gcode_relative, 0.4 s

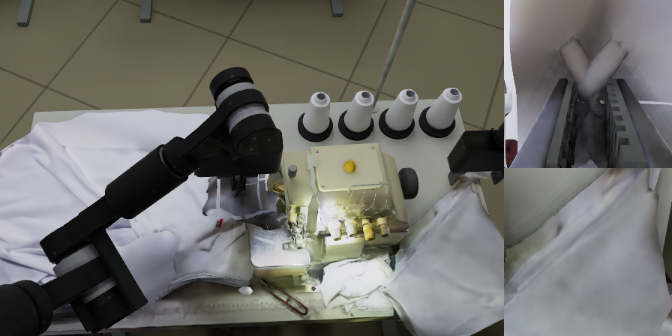R 482 -440 165, 1 0 -100, 0 -100 0, 80. L 458 23 229, 1 0 -100, 2 -100 0, 11. Camera 57 13 1032, 47 -2 -88, -4 -100 0

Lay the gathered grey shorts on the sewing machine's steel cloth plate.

T2 G91 G1 X-10.7 Y8.7 Z-54.6 A-0.1 B0.1 C-0.1 S0.0
